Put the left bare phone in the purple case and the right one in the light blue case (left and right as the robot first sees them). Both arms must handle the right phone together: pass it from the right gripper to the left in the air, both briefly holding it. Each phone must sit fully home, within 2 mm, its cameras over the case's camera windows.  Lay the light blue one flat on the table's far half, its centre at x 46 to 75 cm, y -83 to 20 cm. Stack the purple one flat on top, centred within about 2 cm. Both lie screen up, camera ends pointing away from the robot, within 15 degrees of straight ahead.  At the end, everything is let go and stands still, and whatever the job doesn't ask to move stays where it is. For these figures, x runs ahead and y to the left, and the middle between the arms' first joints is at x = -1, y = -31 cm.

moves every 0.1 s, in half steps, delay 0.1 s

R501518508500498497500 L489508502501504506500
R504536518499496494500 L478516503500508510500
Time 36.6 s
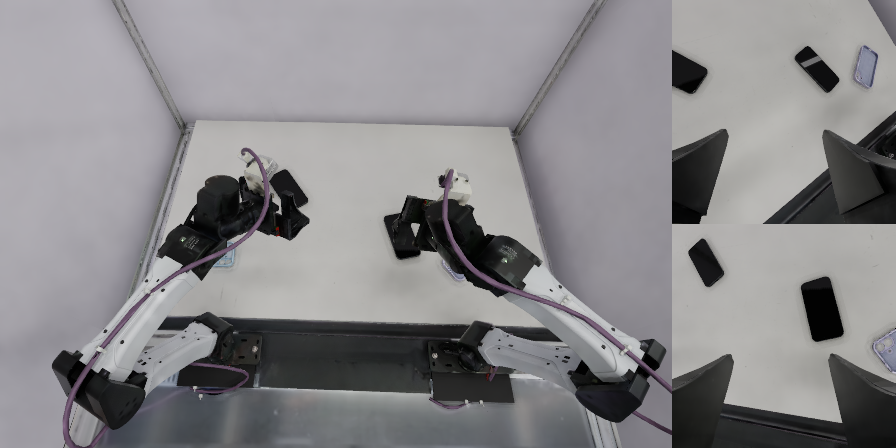C560 R541673348483554582596528501090 L474672356562542566579469446091

R507562530500492490500 L463528502499514517500
R504570541503488490500 L456536502500522523500
R496550538506488492500 L470532497499524522500
R491544541509484494500 L470532493500528523500
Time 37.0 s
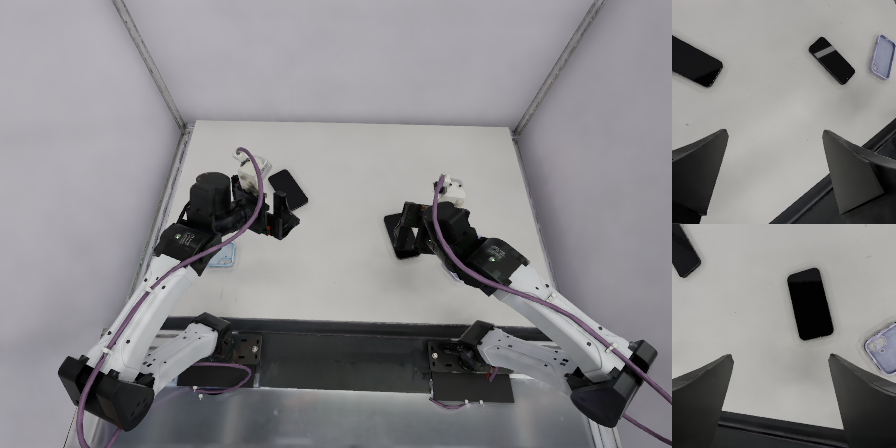C560 R544685351486559580598522500090 L468676358559547565580475445091

R489544547509484494500 L470530493500530523500
R496560555509484492500 L461526495502532524500
R493540542508486493500 L474514495504526518500
R488524536511486496500 L468514496504532521500
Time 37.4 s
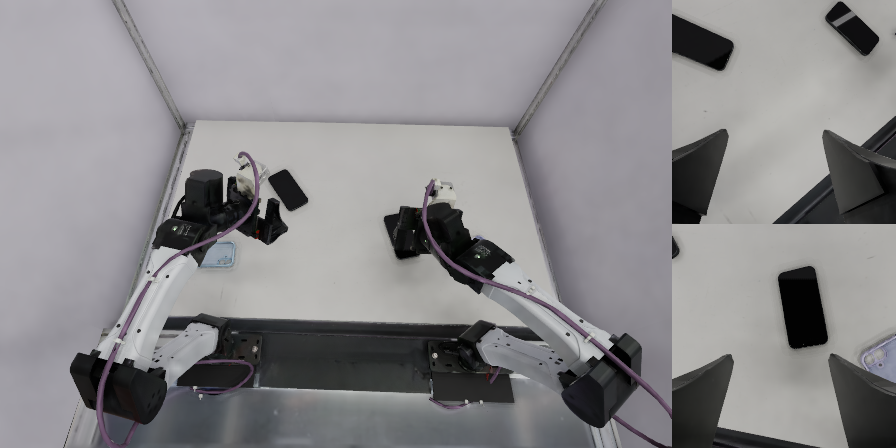C560 R545696355486561578598517505090 L461684358558557558577482439091

R486510535513486500500 L457516497508536526500
R490504530513490500500 L462508501507530520500
R497518528510492497500 L457518500506534525500
R495520526508492496500 L455522496505540526500
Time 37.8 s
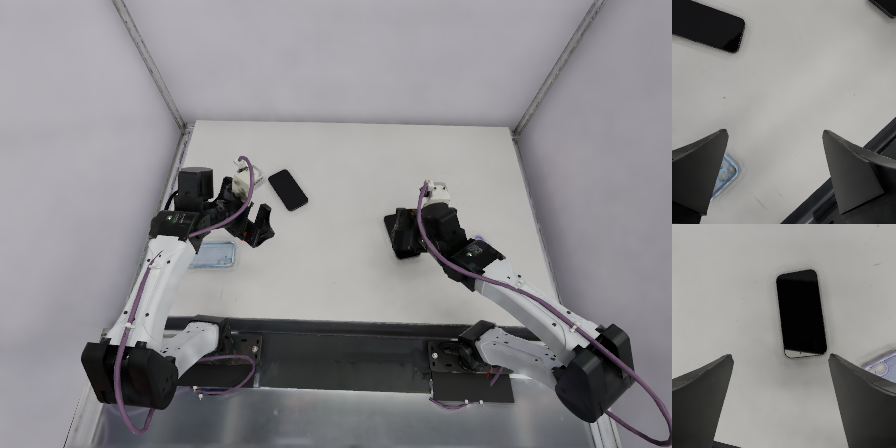C560 R545700358483560578598515510090 L453689358557564552573491432091

R496514525507494498500 L464510498507532520500
R497518528507494498500 L457518500506534522500
R497520530507492498500 L454522498506538525500
R496514525508492499500 L464512500505532519500
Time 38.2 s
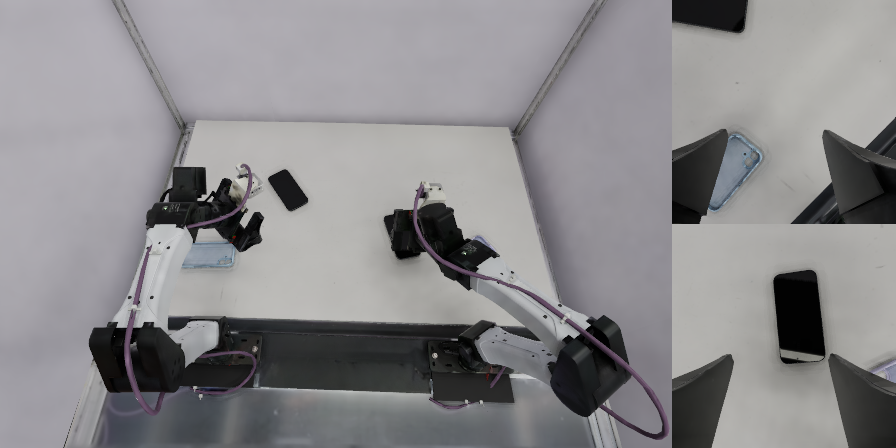C560 R545704361483560578598513512090 L445694358554572545564500423091

R498520526507492498500 L456520502505532524500
R496518525508492496500 L452522501505536526500
R496512525507494498500 L458512503504528521500
R497520523507494498500 L448522506502530527500
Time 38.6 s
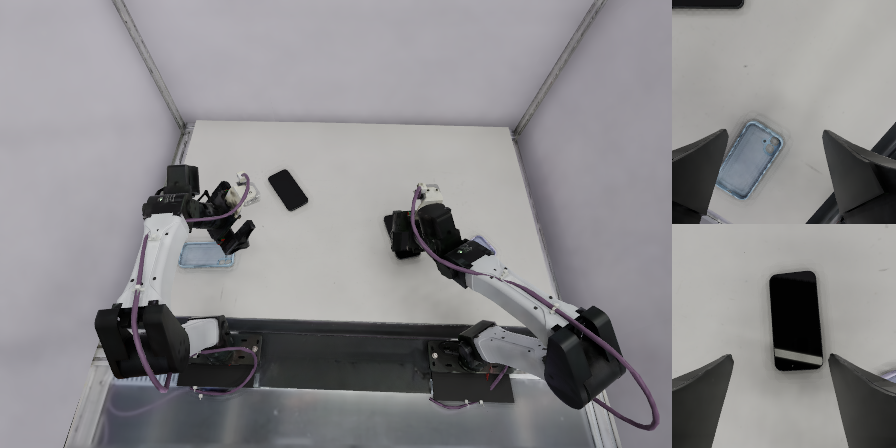C560 R545709363482561577598511514090 L438700359551578537553506415091

R498520526508492496500 L441526505504532531500
R499516524507494498500 L451518505503526525500
R499520524507494498500 L441526505503528530500
R498520529508492496500 L438528505503532532500
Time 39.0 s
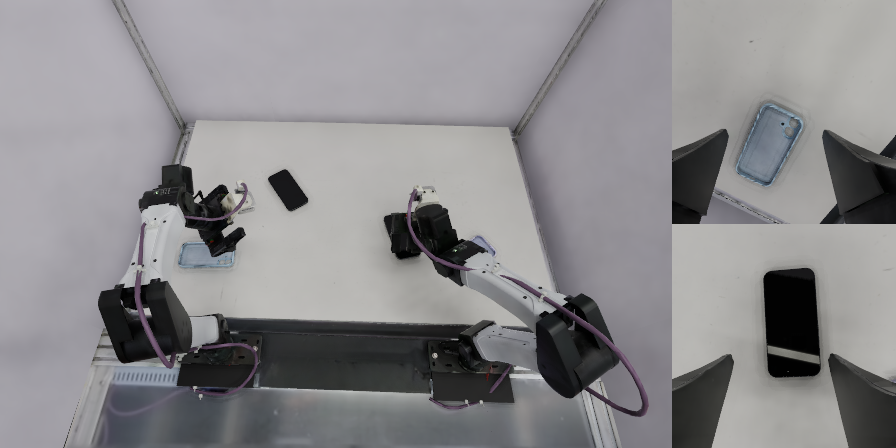C560 R546714364482562576598508516090 L430705360545584532541512410091

R497514523508494499500 L449520504502526527500
R499520522505494496500 L442528504501526528500
R498520519505494496500 L436532504501530531500
R497514518504494498500 L448526503499524524500
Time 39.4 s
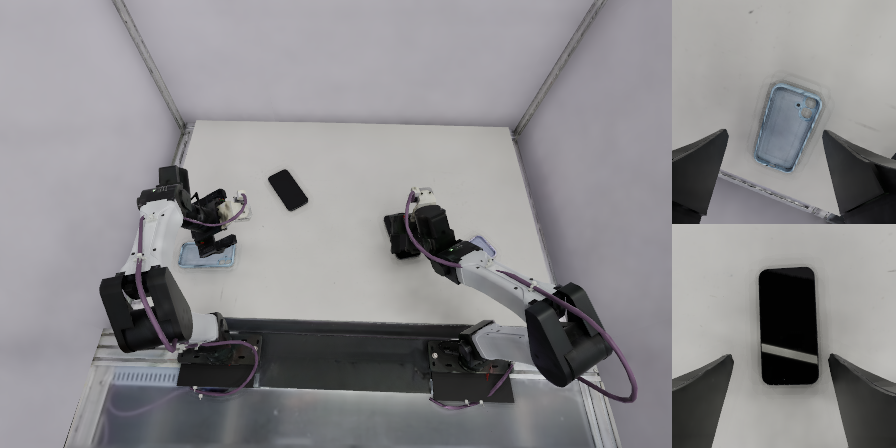C560 R546718366482563576598506518090 L422710361537589528528518406091

R499522514502496497500 L443538502497526528500
R499520514502496497500 L446540502497526528500
R501520516 L447542500496524525500
R502518514502496497500 L458546493491520518500
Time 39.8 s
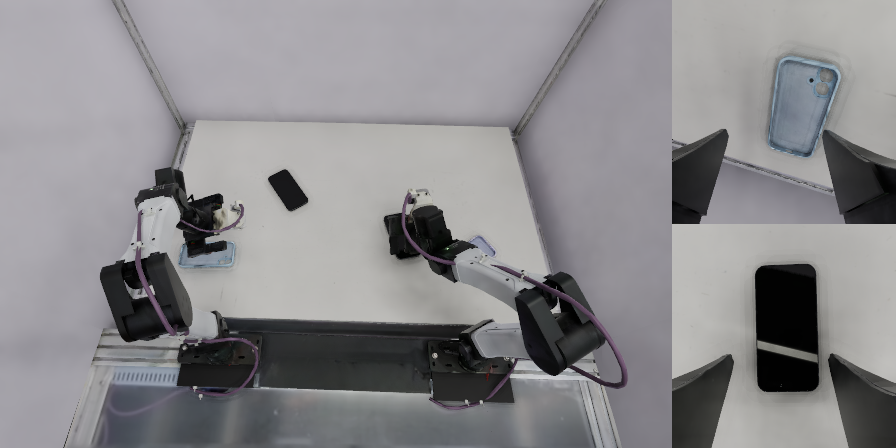C560 R546723367483565574598505519090 L414715362528593524514521403091

R500512513 L470544490489516512500
R499506514504496498500 L480542490487512507500
R497506513 L485538486486508505500
R499504512 L488530486488506503500
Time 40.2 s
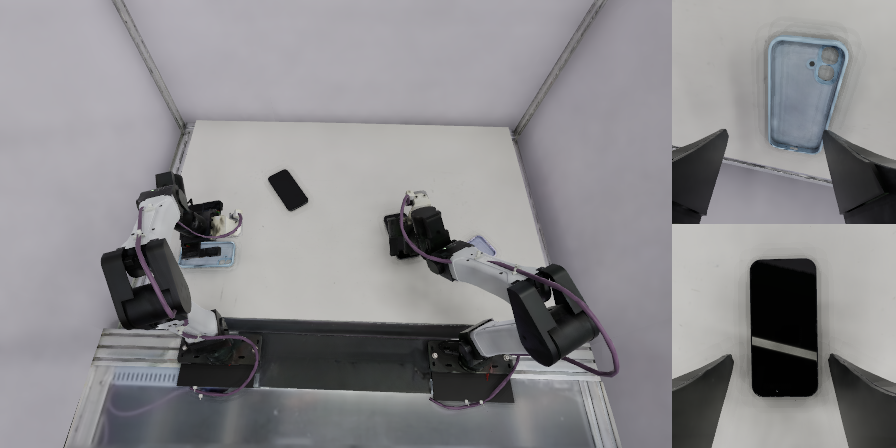C560 R547726367483566573598503520090 L410721362523596518506518402091

R499502512 L491526486489506502500
R499500512504498501500 L491524486490504500500
R500502510 L492524484490504500500
R501504508503498500500 L492524484490504500500
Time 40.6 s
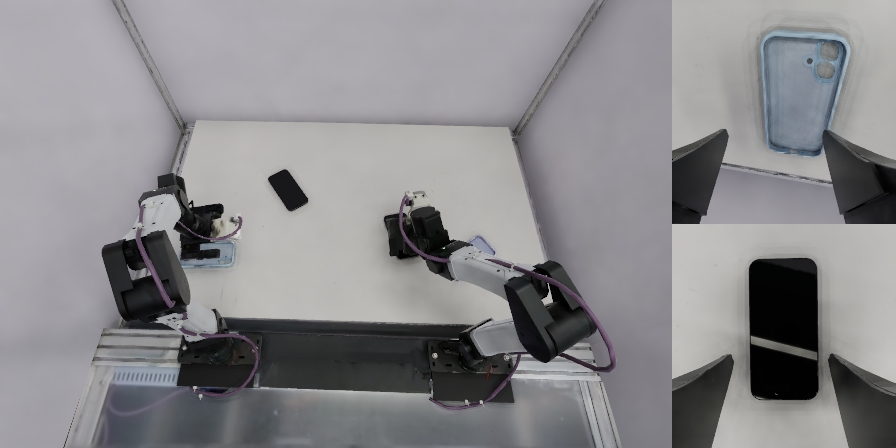C560 R547727368483567573598503520090 L408724362522596515503515401091

R500502510 L495520484490502500500
R501500508 L497516485490502500500
R500498510 L499510484491500498500
R500498507 L499508484492500497500
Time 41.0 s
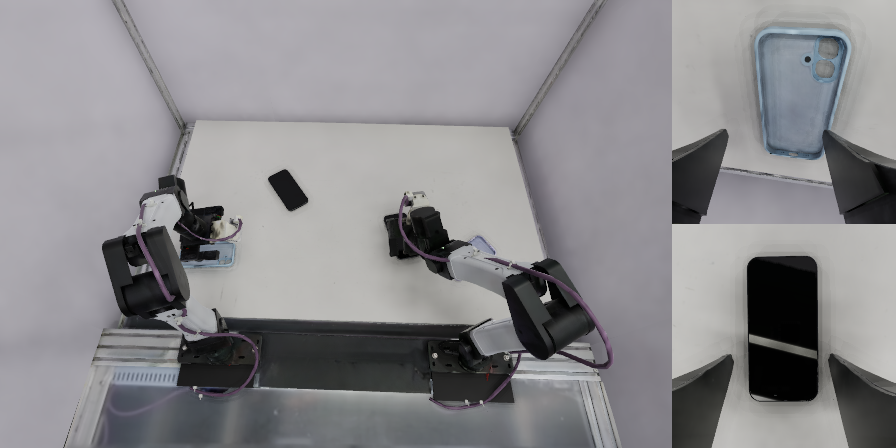C560 R547727368483567572598503520090 L407726362521597513502513401091

R498496509 L501506486494500498500
R500498507 L501506486494500498500
R500498507 L502506484494500498500
R499498504 L503506487494500498500
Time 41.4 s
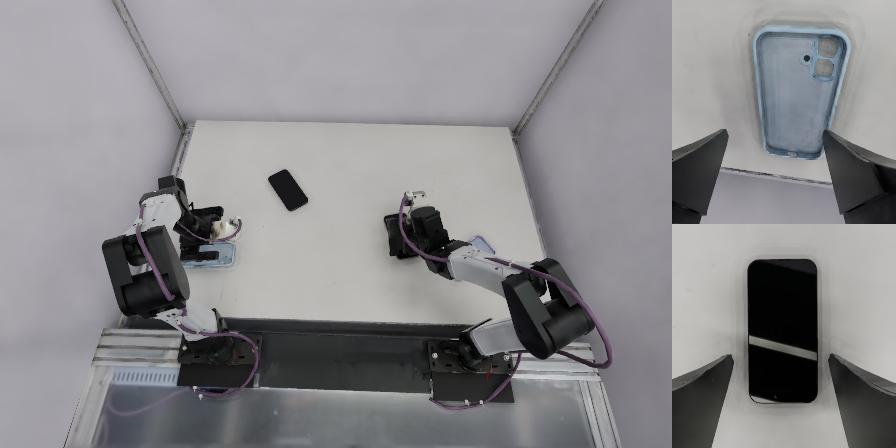C560 R547727369483566573598503520090 L407727362521597513502513401091

L503504490
L502502494
L502500494
hold
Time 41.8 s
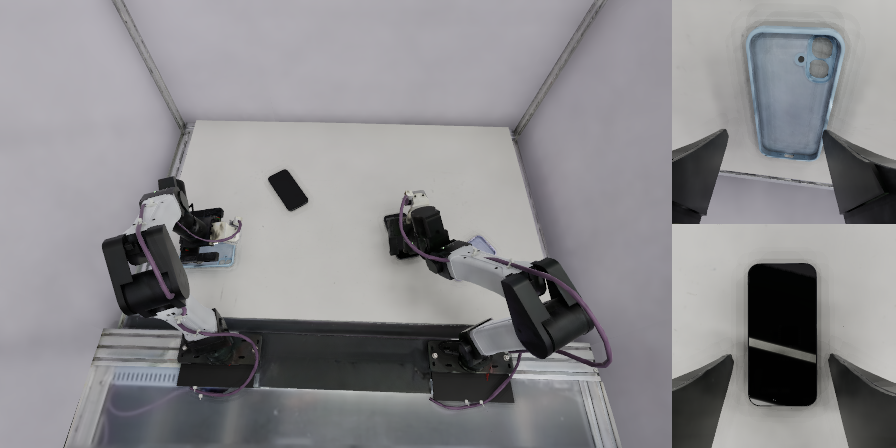C560 R547727369482565574598503521090 L407727361522597511502511401091

hold
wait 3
L504514495494500498500
L507528488488500496500
L511540483485500493500
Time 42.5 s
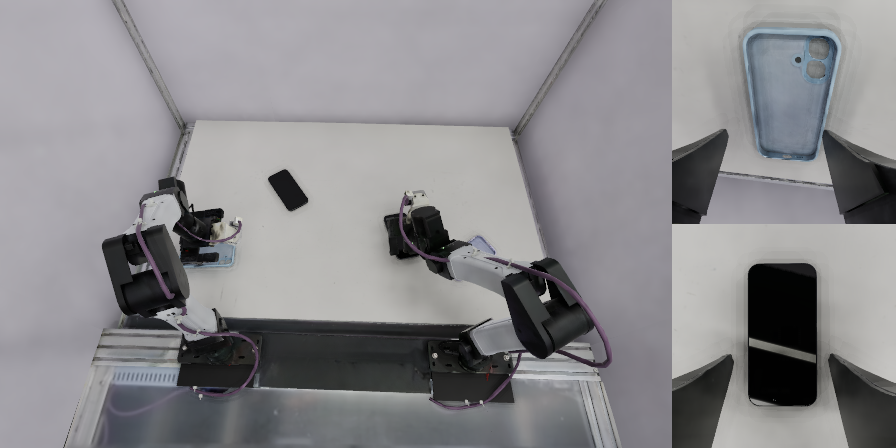C560 R547727369482565574598503521090 L407728360522597510502510400091

L511544478482500494500
L511534486486500495500
L508524493492500497500
L506514499
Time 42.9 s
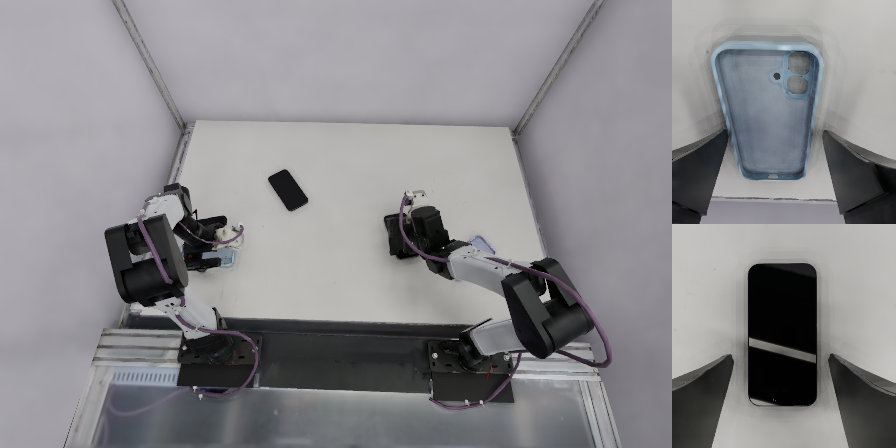C560 R547727369482565574598503521090 L408734356525597501502500400091

L505506504
L504504508
L504504508
L504502508
L504502508
L502502507501500498471
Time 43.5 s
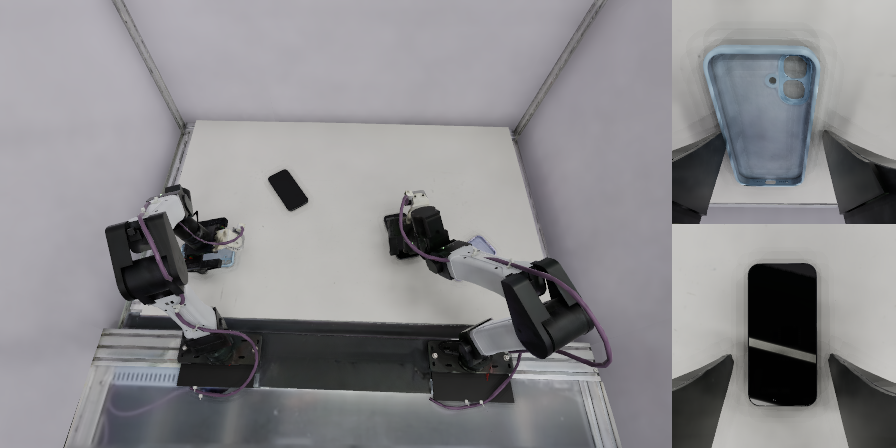C560 R547727369482565574598503521090 L409735356525597500502499400091

L501502506501500498471
L502500504500500500479
L504500501498500499487
L503500500498500499487
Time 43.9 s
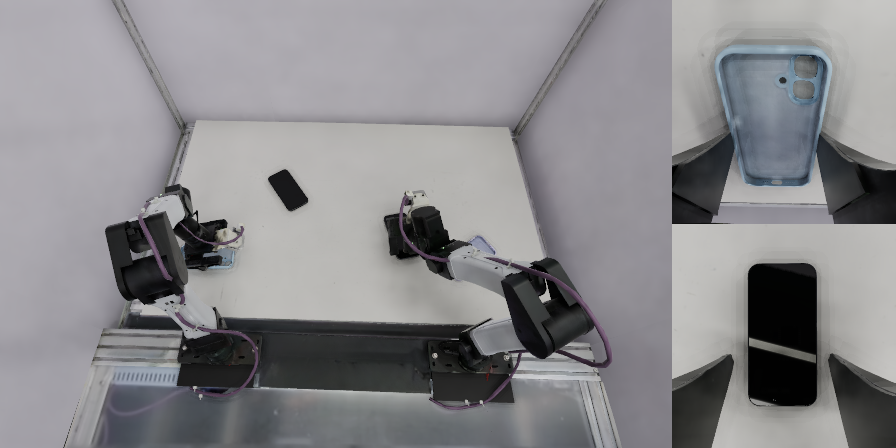C560 R547727369482565574598503521090 L408735356525597500502500400075

L502500501498500499487
L502480501
L502460504
L508438519503496500490
L513418535510490500490
L522442550516484502490
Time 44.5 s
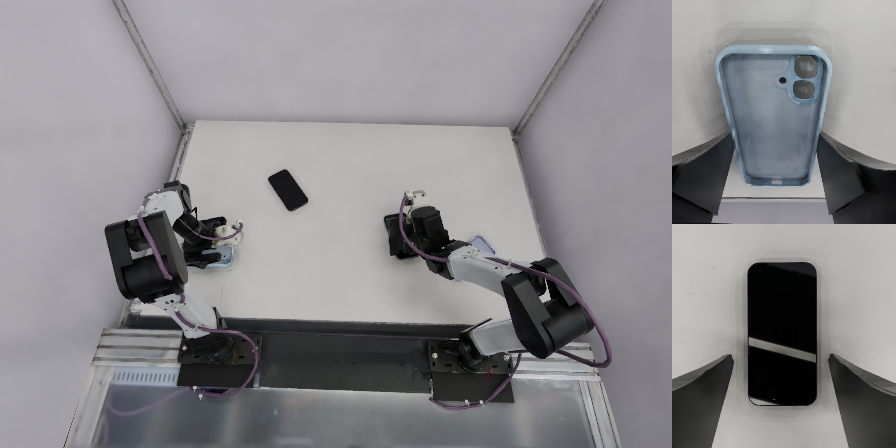C560 R547727369483566573598503521090 L409732358525597499502499400075

L526472555519480502490
L525494547517480501490
L518504546517482501490
L510502533514488498490
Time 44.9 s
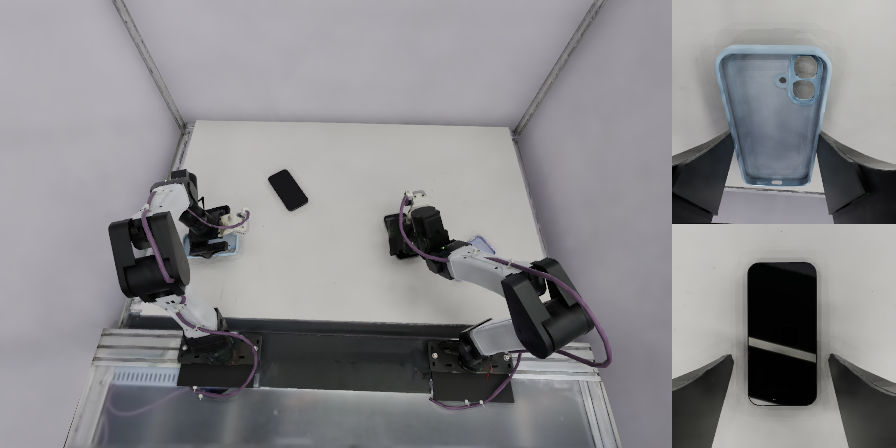C560 R547727369483566573598503521090 L412729364524597505509503400075

L505502519510492497490
L505518504500496497490
L508534493491498496490
L508538489489498494490
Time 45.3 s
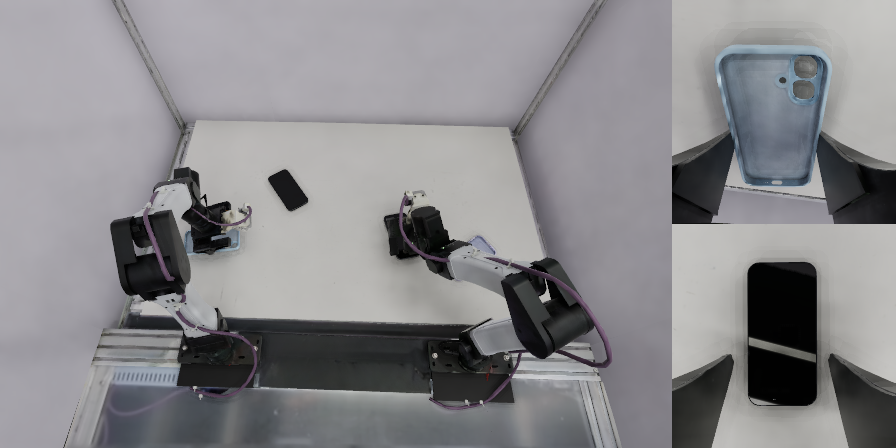C560 R547727369483566573598503521090 L412730366523597507513505401075

L508532489491498496490
L505512496
L506502502
L506502502501500498516
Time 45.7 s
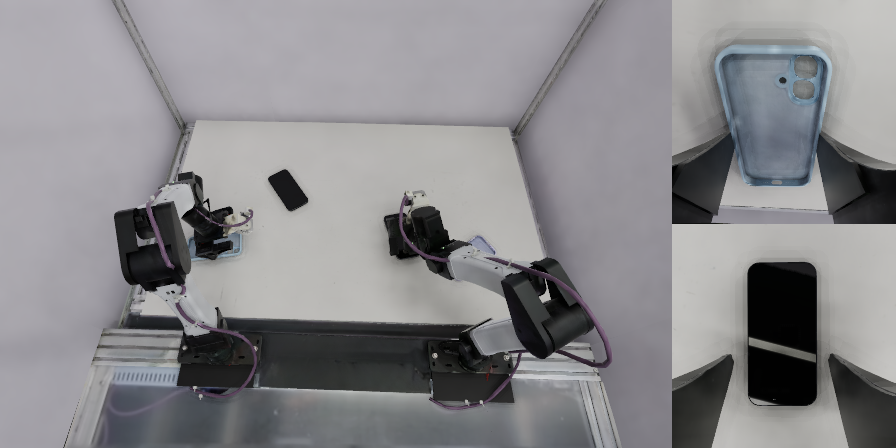C560 R547727369483566573598503521090 L413735365525597502513498401075

L506502502501500498516
L506502502502500497514
L505502504
L505502504
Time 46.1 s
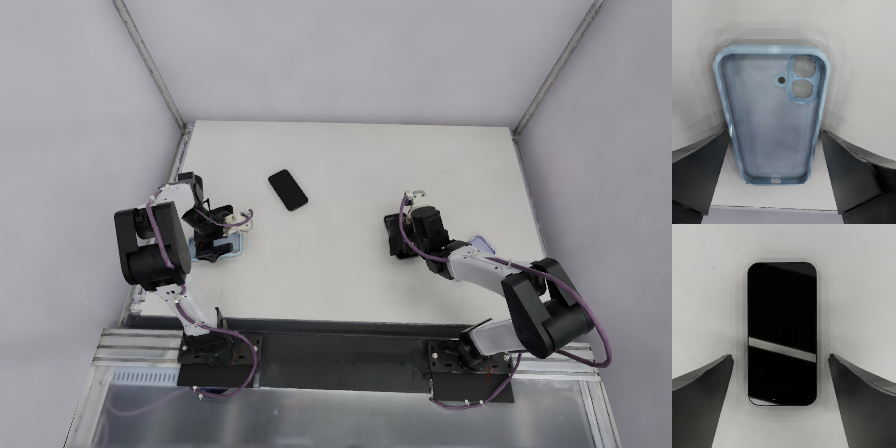C560 R547727369483566573598503521090 L413735364525597501514498401089

L505502504
L504502501
L502488501507500500500
L501474506512500501500
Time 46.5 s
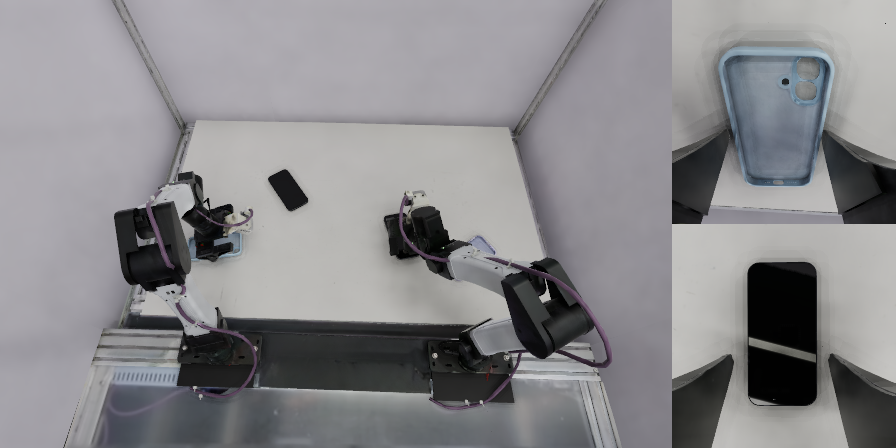C560 R547727369483566573598503521090 L413735365525597503514499401089

L499450512520500503500
L497426518528500506500
L492398527538500509500
L490382530543498510500
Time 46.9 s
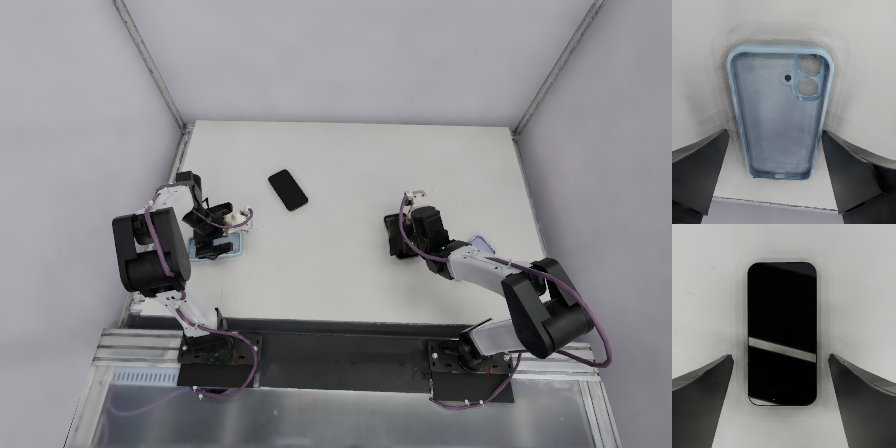C560 R547727369483566573598503521090 L413731366524597509514506401089

L491412521532498507500
L493444512519498505500
L495472506509498502500
L495480504
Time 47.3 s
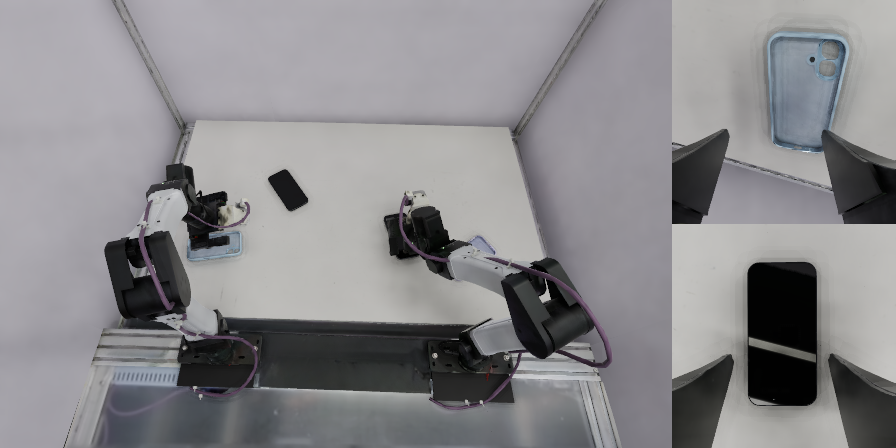C560 R547727369483566573598503521090 L413721369522595523513521403089

L495480504
L495480504
L495480504
L495482504
L496484505
L496488505
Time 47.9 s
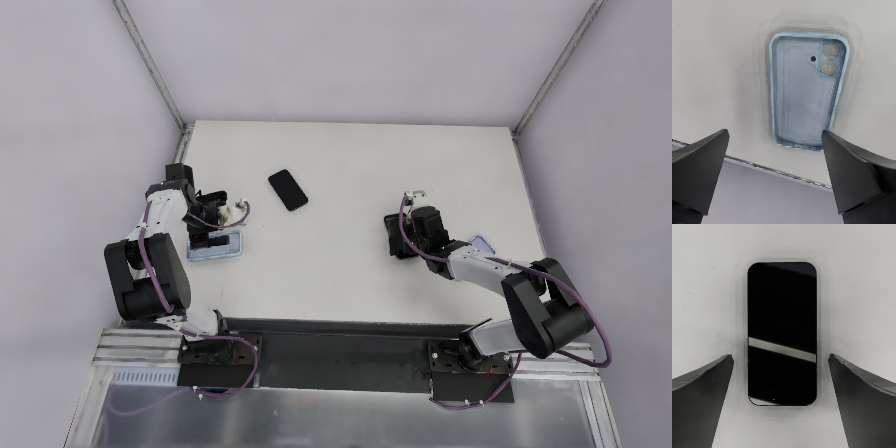C560 R547727369483566573598503521090 L413719369522595524513522403089

L498492503
L498494503
L498498503
hold
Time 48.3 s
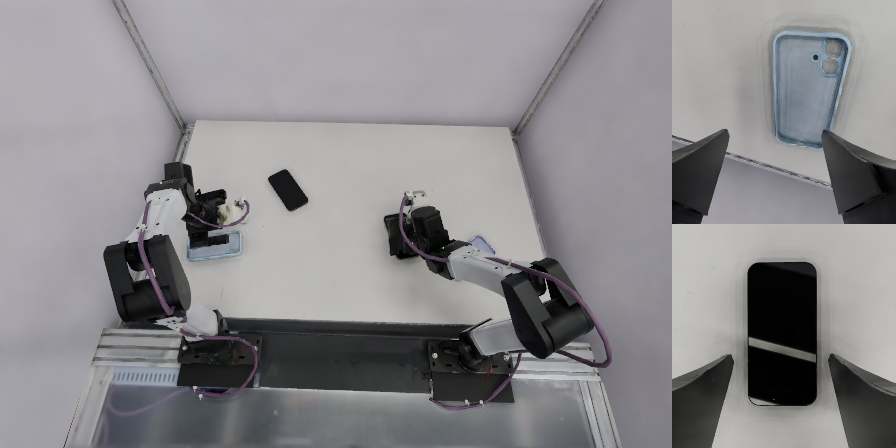C560 R547727369483566573598503521090 L413718369521594525513523404089

hold
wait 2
R501518496495500496500 L506500499497494500500
R502536491489498494500 L513500500497486500500
R503542490488498493500 L524498501494476498500
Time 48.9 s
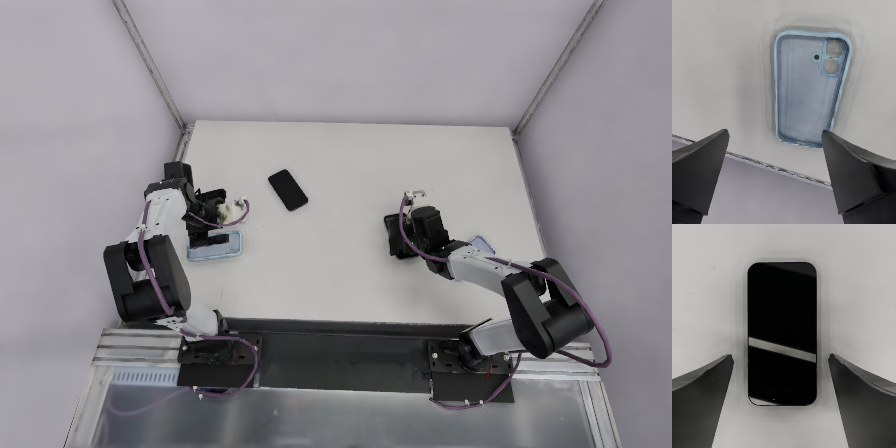C560 R547727369483566573598503521090 L413718370521594525515523404089

R504544488488500493500 L532498501494468498500
R500528493492500497500 L539494502492458497500
R500516497 L540494503492450497500
R500510500 L544492506492444497500
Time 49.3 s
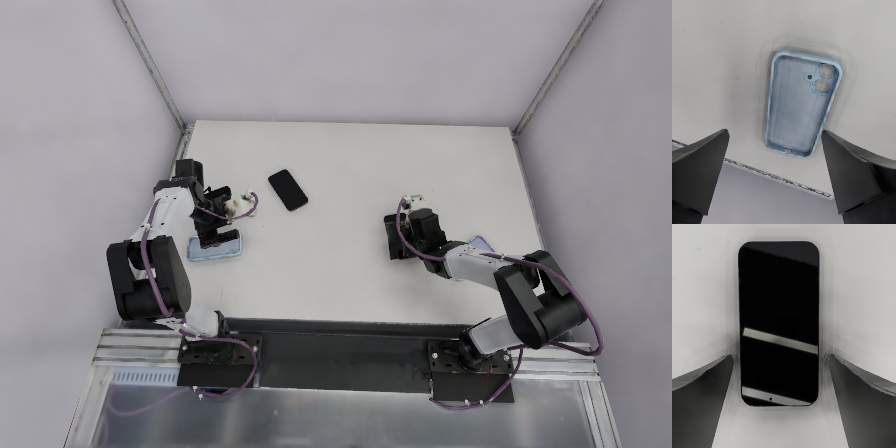C560 R548732367484570570598501521090 L419718369521595524528518406089

R500510500 L544492506492442497500
R500510500 L542494507492438497500
R499508502 L542496507491438496500
R498502503 L544500506490438497500
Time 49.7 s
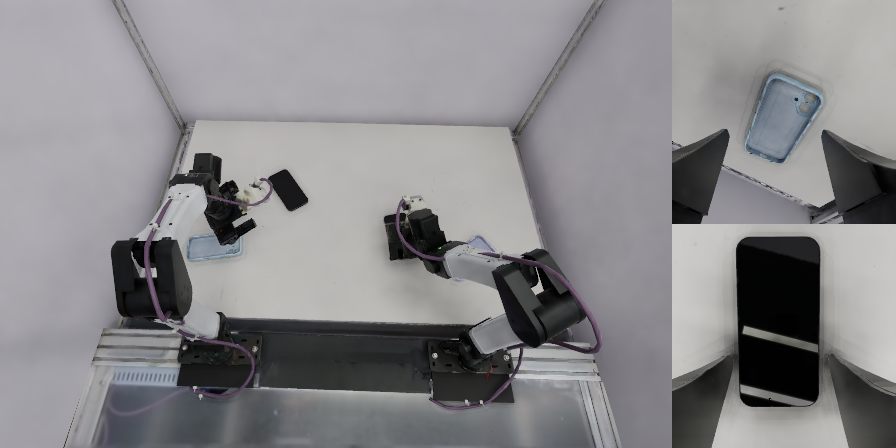C560 R548733367485571569598501521090 L427715369517595525550514415089

R498498503 L543506503488438496500
R499498502500498500465 L543510500485438496500
R499498502500498500465 L542510497484436498500
R499498502500500500475 L543508500484438498500
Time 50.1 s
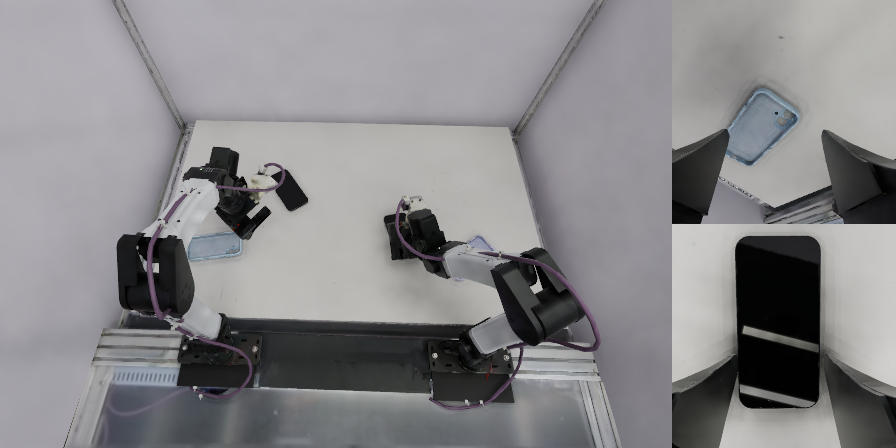C560 R548733367485571569598501521076 L435714370514596526571508431089

R499498502500500500484 L546508500485438496500
R497480500500500500484 L544508498485438496500
R496460502500500500484 L544510498484438498500
R481436498500496500490 L544510498486438499500
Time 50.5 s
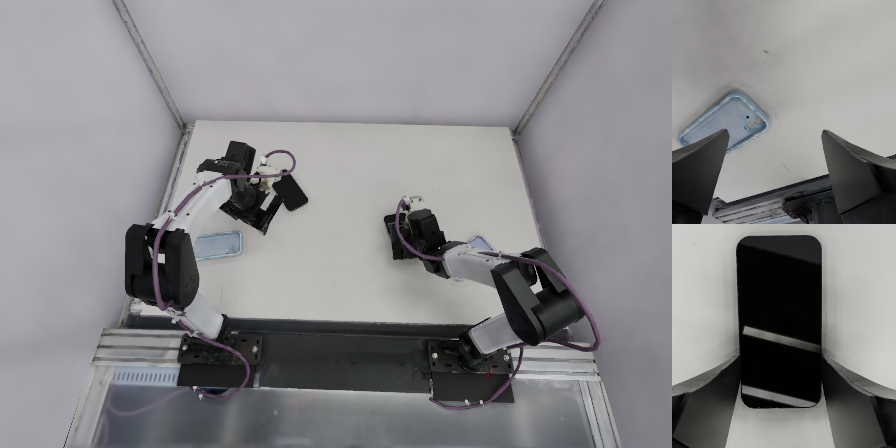C560 R548733367485571569598501521071 L443712371512596524588501452089

R465412496503492500490 L544510498486440499500
R465416503506492502490 L530512497489454502500
R446422504509488504490 L524510498490458503500
R439438501508486503490 L522512501490460503500
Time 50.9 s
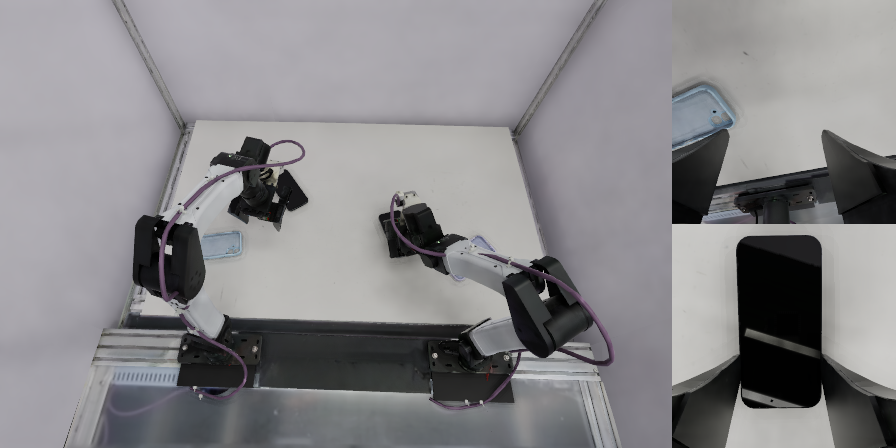C560 R543726366482572566597500526071 L451712371510597521597496475089

R426444494506482502490 L524512501490462503500
R414446497508480503490 L533512503489458502500
R413454502509482504490 L539512502489452502500
R412466500508482503490 L544510501487446500500
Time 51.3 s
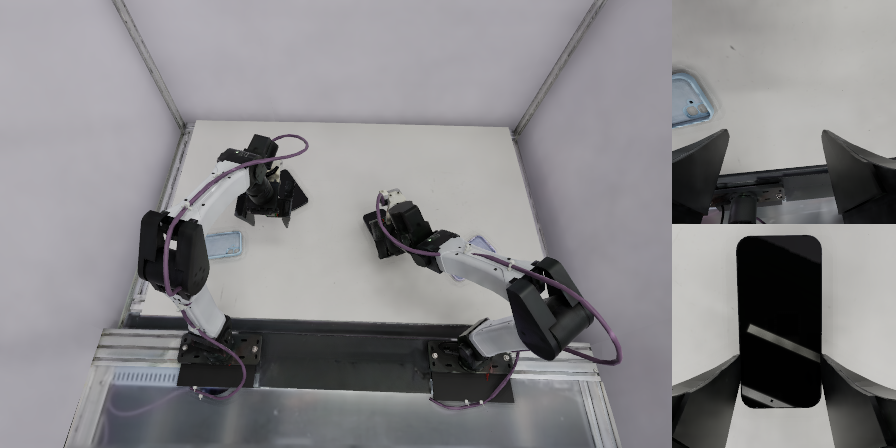C560 R532721364474572564593500537071 L456711371509598519599493493089

R412472500506482502490 L544510501487444500500
R410468502508482503490 L546510500486442502500
R408462505509484504490 L543512500486442502500
R406460504509482504490 L544512498486442502500
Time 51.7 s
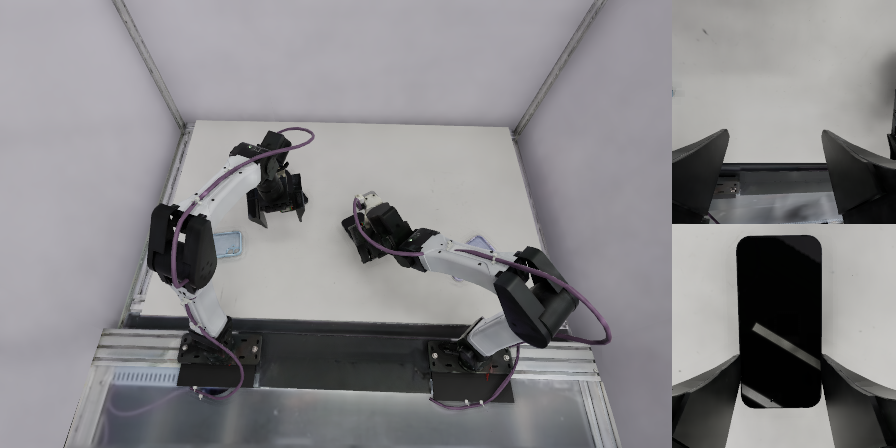C560 R519721361466573560587500549071 L465709372508598516598489518089

R405462503509482504490 L544514498486442502500
R412464503508482506490 L540514500486444502500
R422466503508484506490 L536514500488450503500
R434466505508486506490 L528516499489456504500
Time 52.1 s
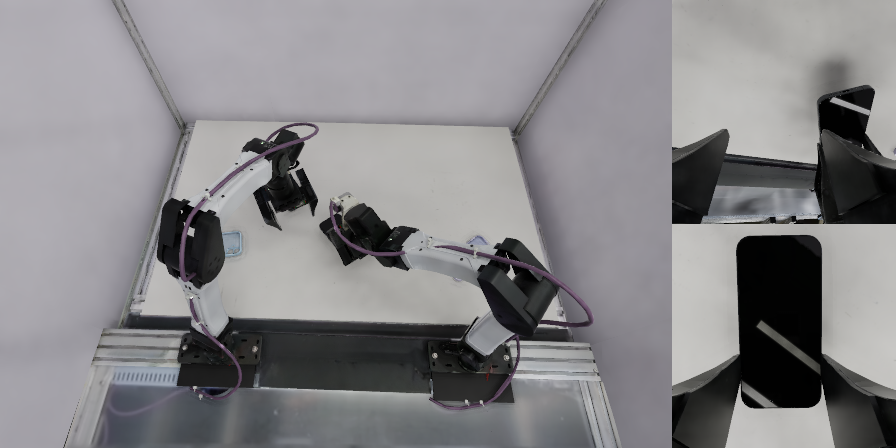C560 R506720360460572557582500558071 L473708372508599512590488543089

R451468505506490505490 L517516498491468506500
R455468506506490505490 L513518500492474507500
R459468504506490505490 L510518500492478507500
R458468506506490505490 L510518500494482505500
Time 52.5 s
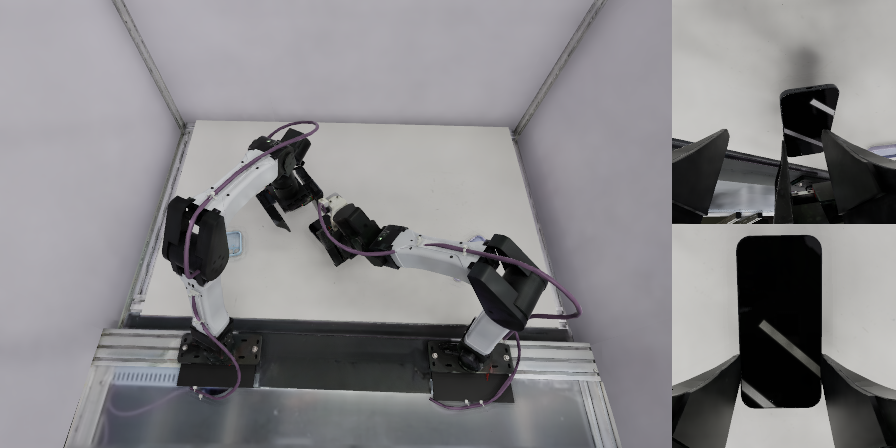C560 R500719359458572555579500561071 L476708372507599510581488557089

R458468503506490505490 L510520497494484505500
R460468502506490505490 L510520497494486505500
R462468504505490506490 L510518497494488505500
R465468503505490506490 L511518498494490505500
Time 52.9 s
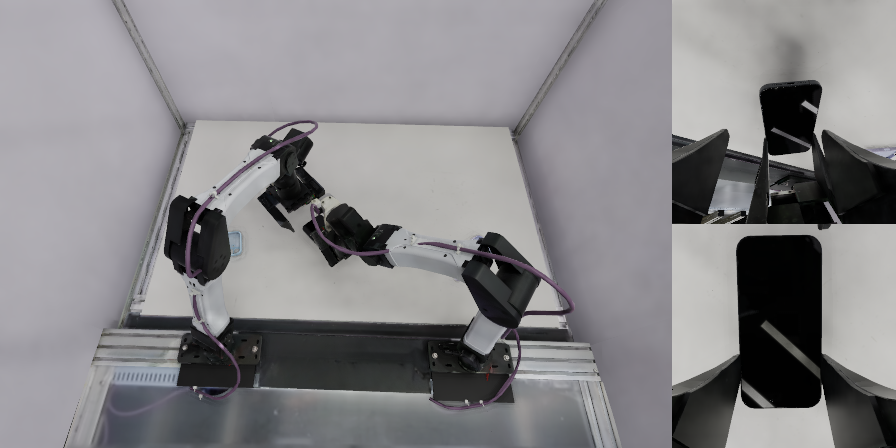C560 R496719359456572554577499564071 L478708372507599510576488564089

R465468503505492506490 L510520497494490505500
R469470504508492506490 L507520498495494506500
R474470505508494506490 L504522495495496506500
R480470507507496508490 L501520496495498506500
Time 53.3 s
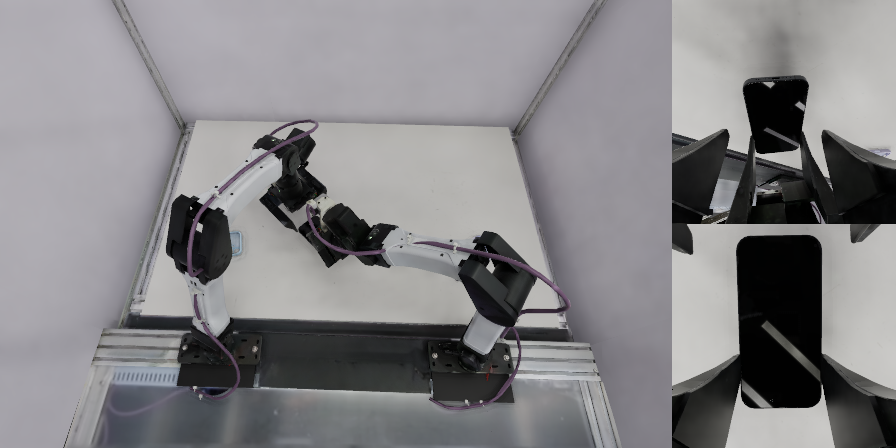C560 R494719358455572552575499566071 L479707373507599509573488567089

R480470510507496508490 L500520497495500506500
R480470510507498508490 L500520497495502506500
R480470510507498508490 L500520497497502508500
R483470509505498506490 L500518497497502508500
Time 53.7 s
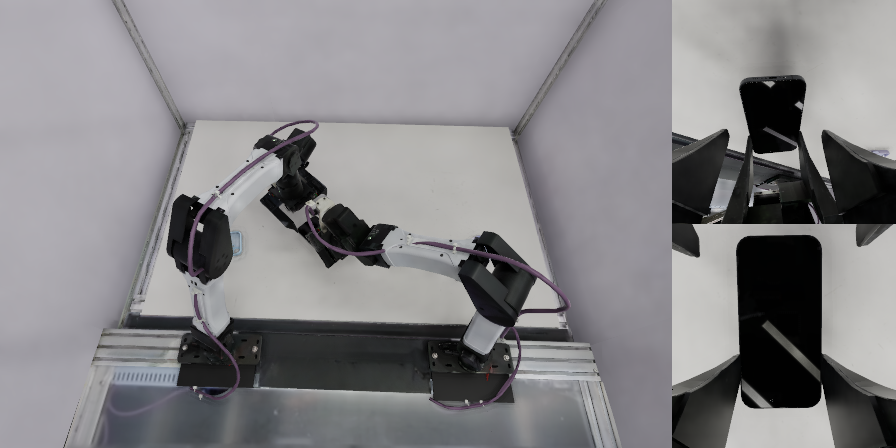C560 R493718358454572552575499567071 L480708373507599509572489568089

R485476506505498506490 L497512498498502506500
R490484503 L494506501
R497494500 L492502504
R498494499 L495500504
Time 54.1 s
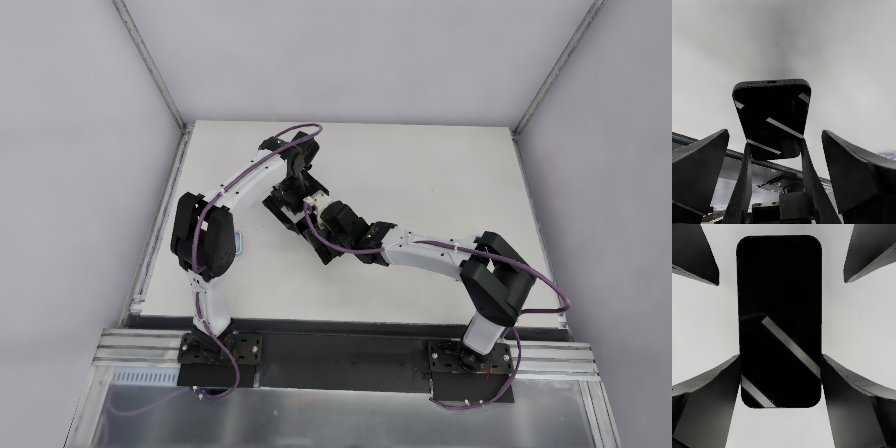C560 R492716359452570553574500567072 L480710372505600507573492568089

R499496502 L495500504
R500496500
R500496500
hold
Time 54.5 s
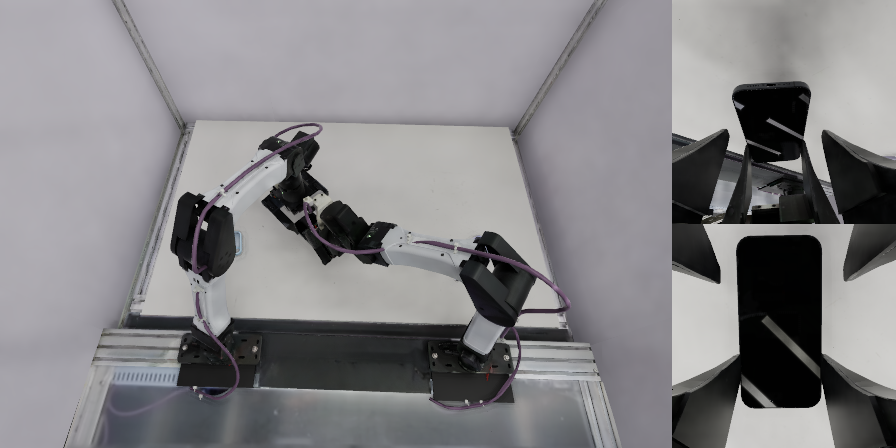C560 R491715359452570553574500567072 L480710372504600507573492568089

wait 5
L506520492495498504500
L512542484490498507500
L513548483488498509500
L515546481488498509500
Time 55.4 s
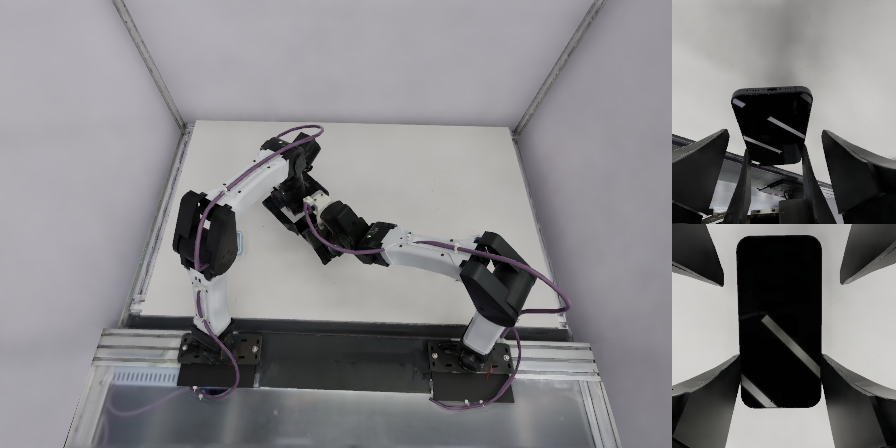C560 R491715359452569554574500567072 L480713372502600505573495568089

L509528484494496505500
L503514490498496503500
L500508493
L498508493
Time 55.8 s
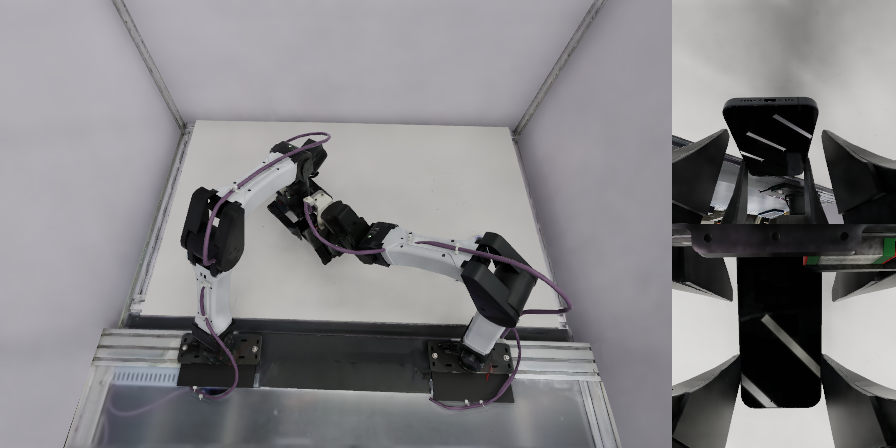C560 R491715359451569554574500567072 L482716370500600501574499568089

L499508492
L500508493
L500506493
L499504494
hold
